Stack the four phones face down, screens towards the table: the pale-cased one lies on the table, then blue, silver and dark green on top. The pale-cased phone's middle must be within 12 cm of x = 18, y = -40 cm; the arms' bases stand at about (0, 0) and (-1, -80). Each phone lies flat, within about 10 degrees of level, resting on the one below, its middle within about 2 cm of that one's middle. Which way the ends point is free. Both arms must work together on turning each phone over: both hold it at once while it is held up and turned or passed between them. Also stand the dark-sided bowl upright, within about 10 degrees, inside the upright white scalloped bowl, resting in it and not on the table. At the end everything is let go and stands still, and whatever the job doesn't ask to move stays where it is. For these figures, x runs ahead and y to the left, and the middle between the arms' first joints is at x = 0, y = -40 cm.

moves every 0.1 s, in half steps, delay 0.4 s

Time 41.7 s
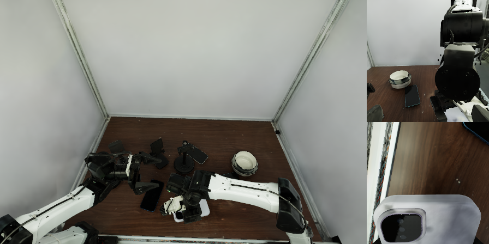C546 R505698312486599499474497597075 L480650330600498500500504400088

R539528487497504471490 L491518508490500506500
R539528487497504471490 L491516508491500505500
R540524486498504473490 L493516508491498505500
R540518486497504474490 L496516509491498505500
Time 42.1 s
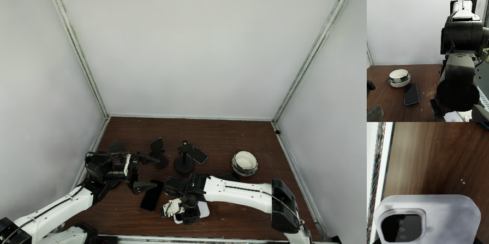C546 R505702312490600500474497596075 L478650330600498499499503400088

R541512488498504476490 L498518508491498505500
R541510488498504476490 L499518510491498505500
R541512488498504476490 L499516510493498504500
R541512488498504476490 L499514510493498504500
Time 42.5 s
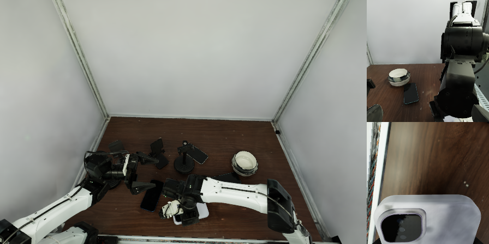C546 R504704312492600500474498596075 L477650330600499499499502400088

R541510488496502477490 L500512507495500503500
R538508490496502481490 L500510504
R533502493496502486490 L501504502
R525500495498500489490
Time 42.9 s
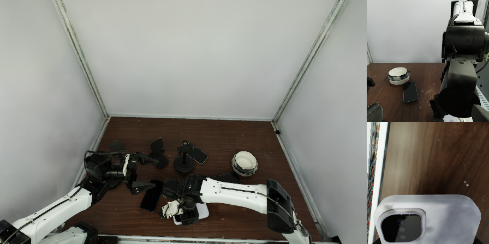C546 R505704312493600501474498597075 L477650330600500499499501400088

R516498495498500492490
R510498497
hold
hold
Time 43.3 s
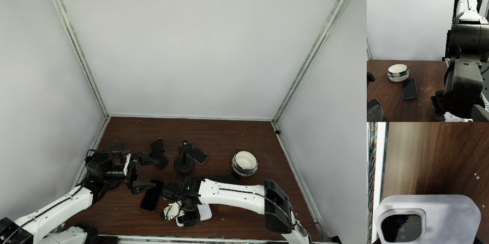C546 R508706311501600500475500597075 L477652331600501500500498400088

hold
hold
hold
hold
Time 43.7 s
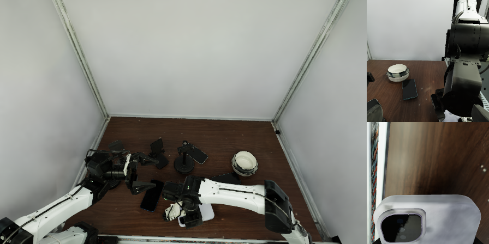C546 R510705310503600499475502597075 L477652331600501499499498400088

hold
R497526499
R497550499
R497572499 L498506504496494505500
R502590499 L497514506491490512500
R503580498 L495526512484484521500
R500560500 L494536513478478526500
R497538499 L493548516474476531500
R497528499 L492558514471474533500
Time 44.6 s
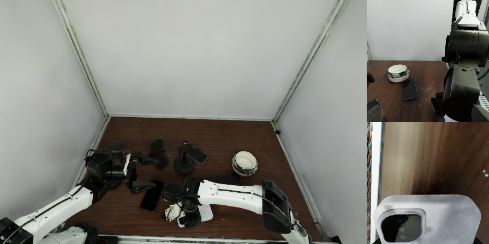C546 R509710311503600499475501597075 L477652331600501499499498400088

R502524499 L494560513470474536500
R507522496 L493560508470474536500
R510522497 L491558508473474537500
R511520496 L488556507473474537500
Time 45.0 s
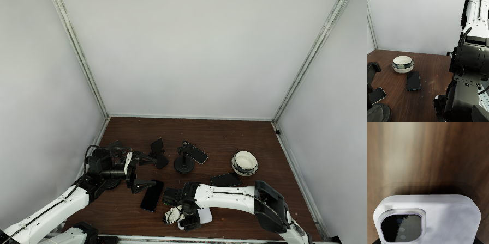C546 R509717311502600500475501597075 L476654333599512509510491401088

R511520496 L487556505473474537500
R513520495 L488554503474474536500
R511516496499500498515 L488554503474474536500
R505508497500500500515 L486554504472474535500
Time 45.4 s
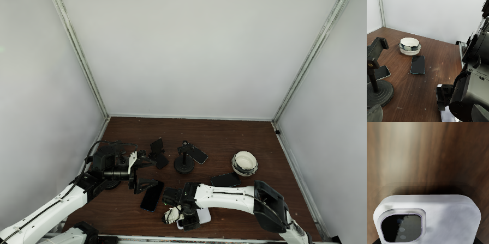C546 R508718311501600500475500597075 L476661335594528516522481404088

R502476499499500503513 L484552505472474535500
R505446501 L484550505472474532500
R505436501 L486544499477478527500
R504408507499502514500 L485540497477478525500
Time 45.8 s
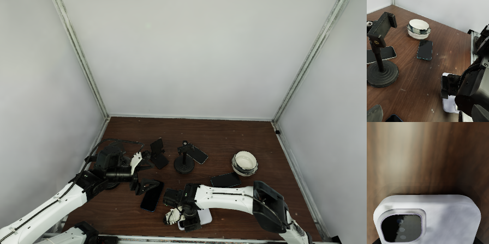C546 R509719310503600500475501597088 L475666336587544522535477409088

R499380514498504529500 L486538499477478525500
R496372516498504536500 L487534498481480523500
R502382520494506545500 L486536496478478526500
R507404524492506551500 L485538495477476529500
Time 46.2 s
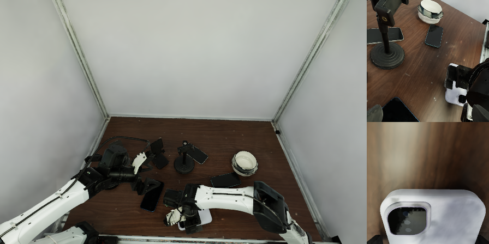C546 R511719310504600499475502597088 L474670337580555525545473415088

R508426523491506556500 L484540493475474533500
R496422525492504562500 L483542494475472533500
R481414527494504570500 L477546492473472534500
R472410528496502574500 L474544492474470536500
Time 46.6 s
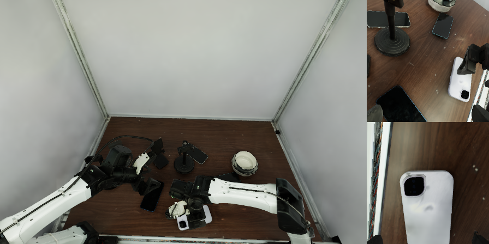C546 R513702311488599498478499598088 L473674337571566525555472421088

R474410527496502574500 L473544490474470536500
R475408528496502574500 L475542489476470535500
R475404528496502574500 L474542487476470535500
R477400527497502575500 L471540486477470536500
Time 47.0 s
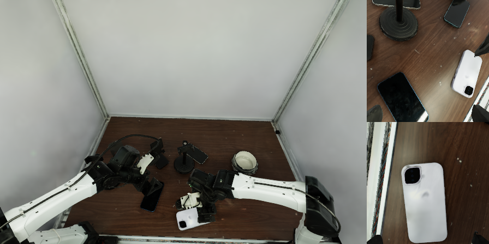C546 R517695314464593495484499599088 L472679336558578524566472431088

R478398526497502575500 L471538486477472536500
R480396525497504575500 L470538485477472536500
R481392527498504577500 L469538483475472537500
R482388529498504577500 L467538479476472539500
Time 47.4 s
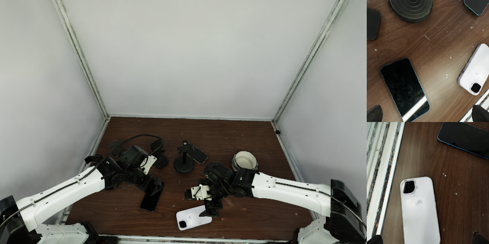C546 R517688318440580494489498599088 L471684336544587521577475441088

R485386527498502577500 L467538479476472539500
R488380528501502578500 L466538478476472539500
R492378526501502578500 L465540476476472539500
R493378525502502575500 L465540476478474538500
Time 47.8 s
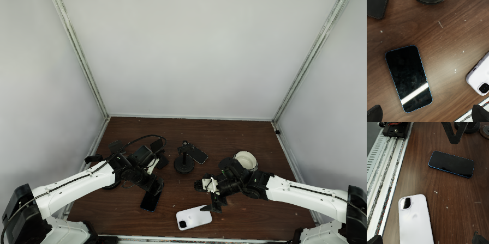C546 R518682320422563496494499600088 L470688335531594516585480451088

R494390517505500562500 L468532477484480532500
R496398514508498553500 L469530478489484525500
R497412511509498543500 L473528481493488520500
R502426511508500537500 L475528484494490517500
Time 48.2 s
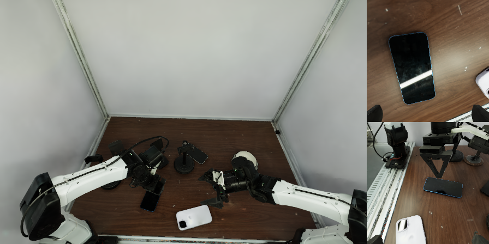C546 R518674324408539498499503600088 L469693334516598508592488463088

R503438510506500531500 L477532483494492517500
R504448511506500527500 L477534483494494517500
R504454511505500525500 L477534483496494516500
R504460511506500522500 L476534482496496516500
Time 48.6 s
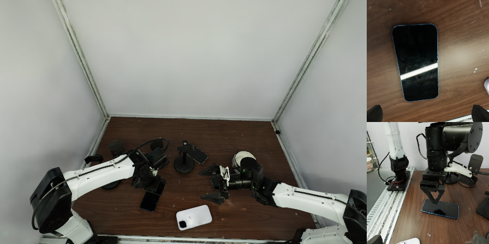C546 R517666326402519499500504600088 L468697334509600503595493469088

R506462510505502520500 L476536482496496516500
R505466509506500518500 L475532480495496515500
R505468509505500513500 L472528479495496515500
R503474510506500510500 L472522479495498515500
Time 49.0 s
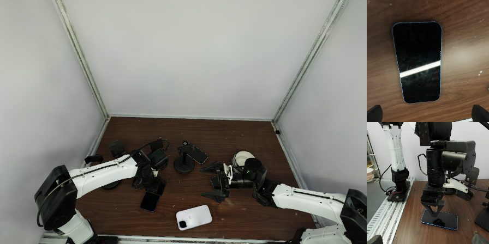C546 R517661327400509500500504600088 L468699334506600502596495472088

R505478509505500509500 L472520479495498515500
R505480509505502509500 L472520479495498515500
R505480509504502507500 L472520479495498515500
R504484507504500507500 L475518480496498514500
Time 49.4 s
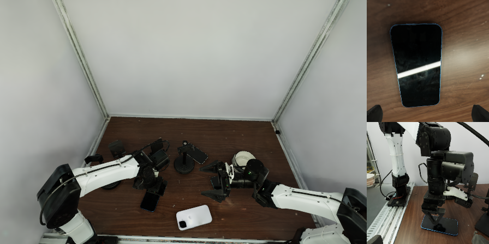C546 R518659327400505500500504600088 L468701334506600502596495472088

R502490503 L481512483497498511500
R500492500 L487506489497500506500
R498496501 L493500495
R498498501 L495500499
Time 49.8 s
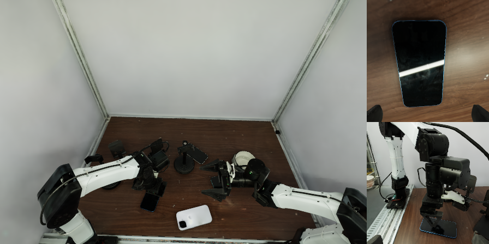C546 R518658328400503501501503600088 L467702333503600501596497473088

R498500501
hold
hold
hold
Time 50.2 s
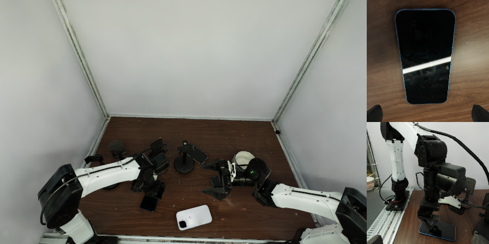C546 R518657328400501500500502600088 L465704331499600500596500473088

L502518503500498500500
L505536504
L507552505
L509552508
L514540513506498494500
L516528516508498491500
L517522518508498491500
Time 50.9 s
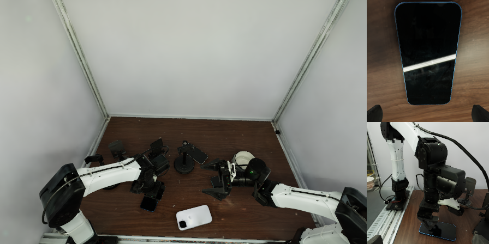C546 R518657328400501500500502600088 L464707330497600498596502473088

L516516516507498492500
L515516514506498494500
L513516511504498495500
L510514510504498495500
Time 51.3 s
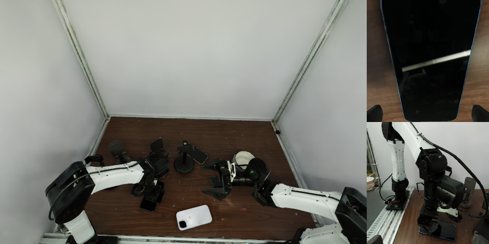C546 R518657328400501500500502600088 L463714330497600497596502473088

L509514508504498495500
L510516510504498495500
L510514510504498495500
L510510510504498495500
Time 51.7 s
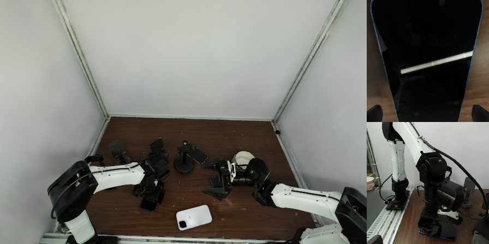C546 R518657328400501500500502600088 L464716330497600498596502473088

L510504510504498495500
L510500510504498495500
L509500508504498495500
L509500508504498495500
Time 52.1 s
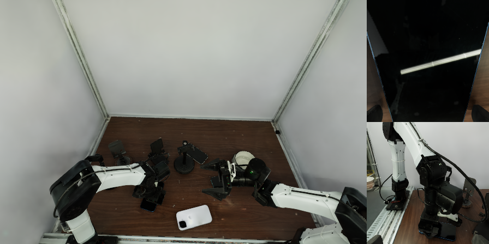C546 R518657328400501500500502600088 L464718330497600498596502473088

L507500508
L506498506
L502498503
hold
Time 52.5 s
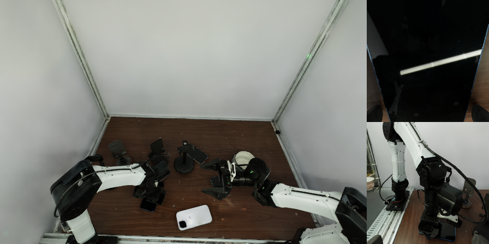C546 R518657328400501500500502600088 L464718331498600498596501473088

hold
hold
L500498500500500500469
L500498500500500500469
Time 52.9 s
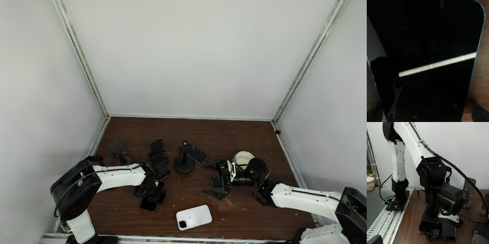C546 R518657328400501500500502600088 L465719332499600500597500474088

L500498500500500500479
L502498499500500500487
L502498499500500500487
L500498500500500500487
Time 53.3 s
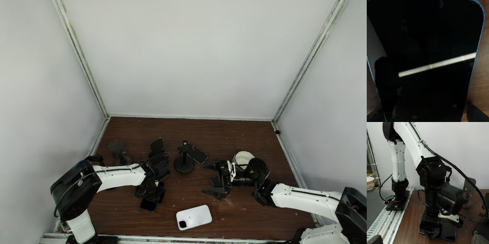C546 R518657328400501500500502600088 L465719332499600500597501474070

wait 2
L502462499
L502426499
L509384499505506493490
L522348506512510481490
L534358506522520469490
L538386499524528465490
L543426494526534464490
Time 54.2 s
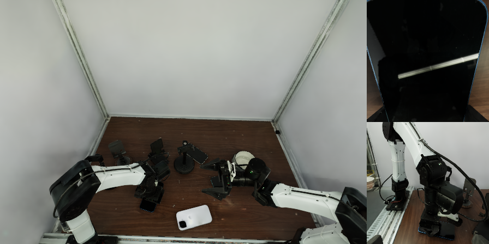C546 R518657328400501500500502600088 L464714331498600498597502474071

L549450493527538463490
L553466495528538461490
L560468500531540457490
L571460508534540451490
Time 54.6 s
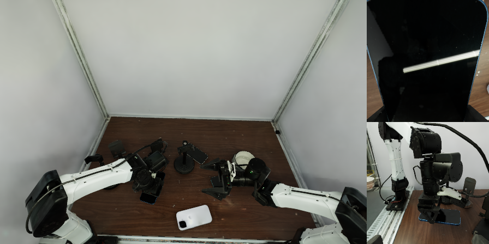C546 R518657328400501500500502600088 L468695333513599511594491468071

L575454510536540447490
L578446511538542446490
L579440510540542445490
L580436511542542444490
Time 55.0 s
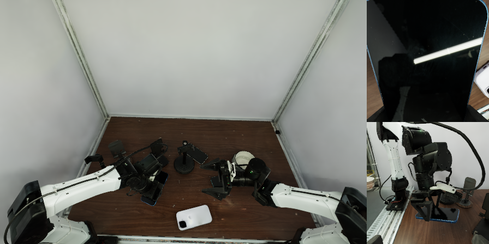C546 R518657328400501500500502600088 L471693331528594518587483454071

L579432512541542442490
L579426512542544441490
L577420513542544441490
L574414513546544439490
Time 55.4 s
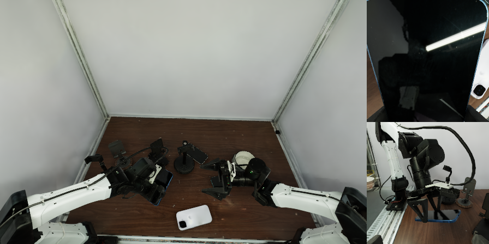C546 R518657328400501500500502600088 L476691331547585524575475439071

L573410511546544439490
L573406507547544438490
L572402505549544437490
L570398501550544434490
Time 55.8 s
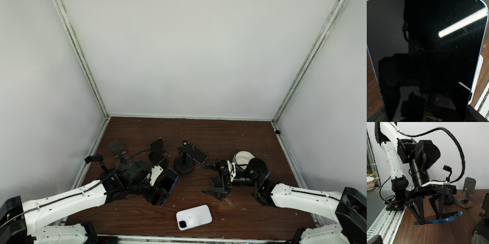C546 R518657328400501500500502600088 L483688330566572524560470426071

L567400501551544436490
L565402497551544436490
L563402494552544438490
L559398489552544438490
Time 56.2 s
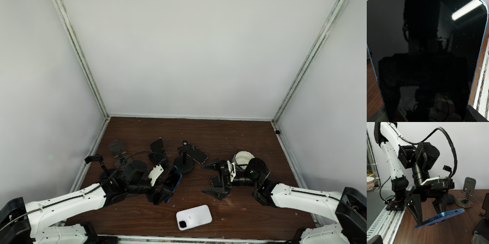C546 R518657328400501500500502600088 L488684331580556522544470415071

L555394487554544437490
L549394485555544436490
L545396481555542436490
L530410480548534447490
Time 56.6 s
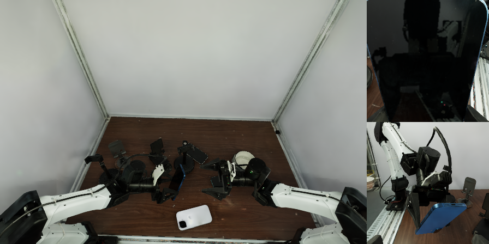C546 R518657328400501500500502600088 L495679331592536515525474407071

L517418481541524458490
L506424483532516468490
L502434487527512475490
L501448490521508481490
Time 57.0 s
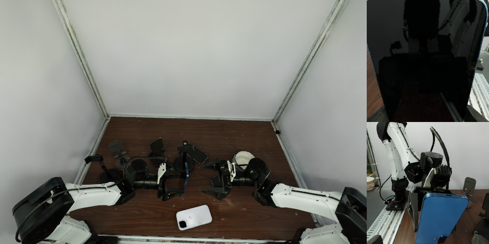C546 R518657328400501500500502600088 L502674331599516503506483402071

L500456493519508485490
L501458495517506486490
L501464497515504487490
L502470499513502490490
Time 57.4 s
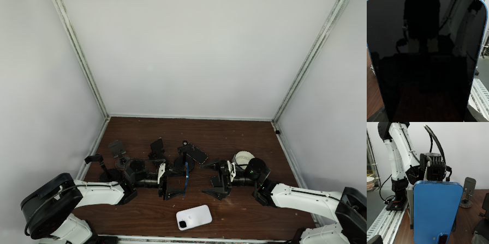C546 R518657328400501500500502600088 L504669330600506498499491400071

L501478502509500492490
L502486503505498497490
L503490505
L501494506
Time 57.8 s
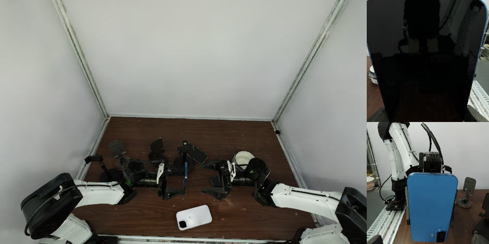C546 R518657328400501500500502600088 L504666329600502495495495400071

L501494506
L500498504
hold
L500504504
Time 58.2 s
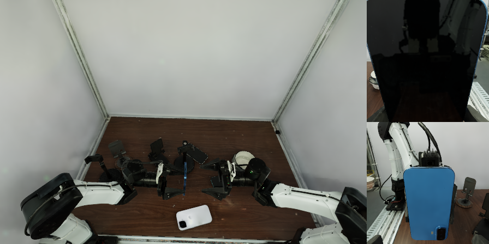C546 R518657328400501500500502600088 L504665328600500495495499400071

L502506503
L502506503
L501504502
hold
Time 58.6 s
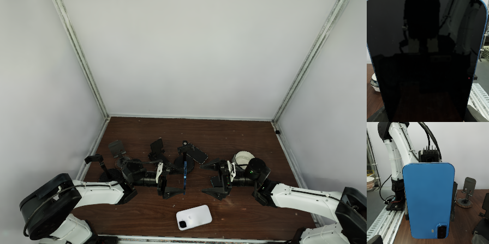C546 R518657328400501500500502600088 L504663329600499495495500400071

hold
hold
hold
L523500496501500497490
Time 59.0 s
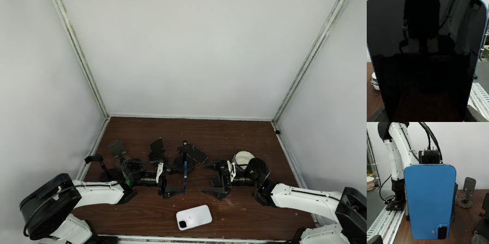C546 R518657328400501500500502600088 L504664329600500495495499400071

L544502493500500496490
L543502494
L549508493
L544508496
L545502497500498496490
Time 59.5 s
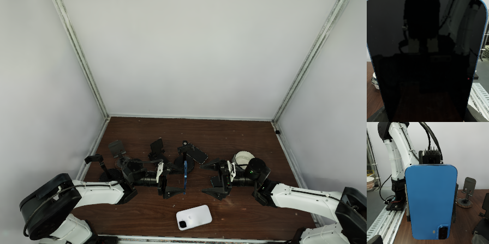C546 R518657328400501500500502600088 L505664329600500496496499400071

L536502495
L529504497
L524502498
L527502498
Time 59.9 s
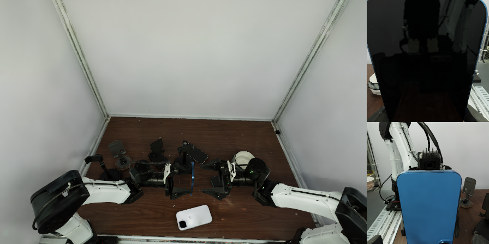C546 R518657328400501500500502600088 L513664328600499496496500400071

L528504496
L527506494
L525506495
L519504494
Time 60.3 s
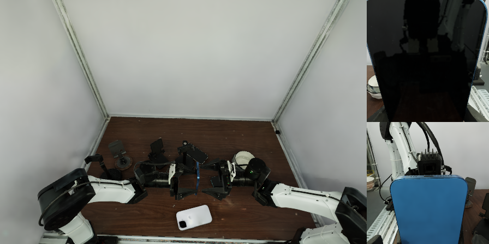C546 R518657328400501500500502600088 L516664329600499497497500400071

L515504494
L510506494
L508506493
L508506493
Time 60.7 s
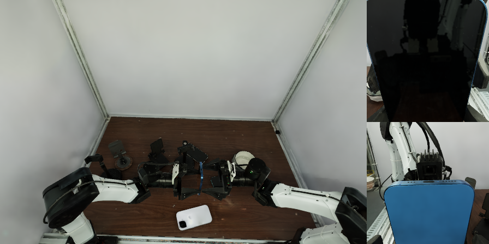C546 R518657328400501500500502600088 L519664329600498497497500400071

L508506493
L506506494
L505502497
hold
L500494500
